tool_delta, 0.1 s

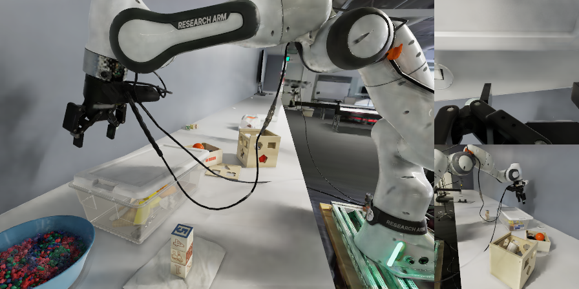R -296 175 510, -27 96 8, -36 -2 -93, 87. Camera 354, 2 30 95, 100 -8 0

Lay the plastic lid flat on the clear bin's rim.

R514495476503500501499
